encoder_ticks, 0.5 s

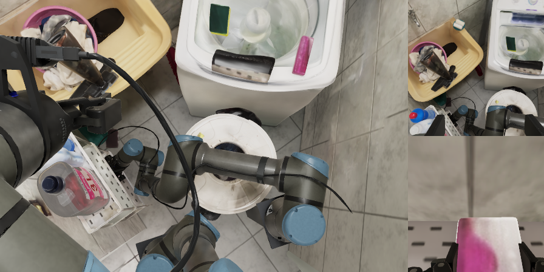R joints -30 -200 -43 6 119 -41, 397 456 331, -18 67 -72, 95 30 5, 66. L joints -64 -78 -41 -130 71 42, 358 151 1530, 46 -16 -87, -34 -94 0, 87. Camera 184 20 1970, 15 -5 -99, -31 -95 0
1704,-232,1556,2118,3407,1584,66,1322,1158,1584,569,2857,2531,87

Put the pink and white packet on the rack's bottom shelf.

1703,-229,1555,2118,3407,1584,88,1322,1158,1584,569,2857,2531,87
